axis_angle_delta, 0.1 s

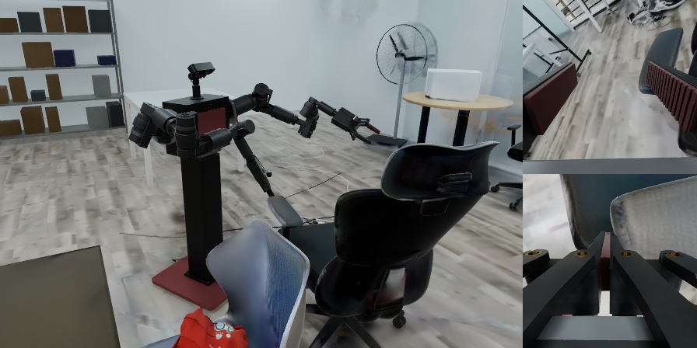R 458 -91 676, 38 29 -88, 60 -80 -1, 0. L 740 365 907, 91 3 -41, -21 -83 -52, 70. Camera 1330 -1475 1393, -53 78 -34, 83 56 0

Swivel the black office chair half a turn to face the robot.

right position: 0.3 -1.3 0.0; rotation: -0.05 0.03 -1.00 1.5
left position: 0.1 0.2 0.2; rotation: -0.12 0.78 -0.62 0.7; gripper: 7.0
